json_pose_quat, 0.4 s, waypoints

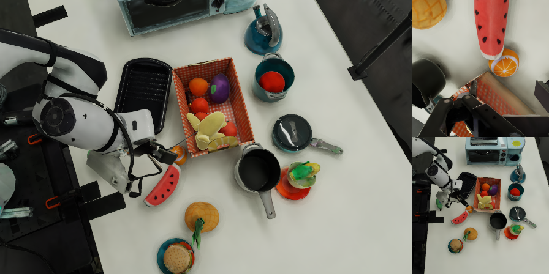R 489 -122 109, 42 -11 -90, -48 82 -32, 78. Camera 499 -375 963, 12 27 -95, 92 -39 0
{"arm": {"position": [0.489, -0.122, 0.109], "rotation": [0.193, -0.280, 0.933, -0.115], "gripper": 0.078}}

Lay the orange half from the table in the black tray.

{"arm": {"position": [0.497, -0.110, 0.086], "rotation": [0.124, -0.257, 0.947, -0.149], "gripper": 0.073}}
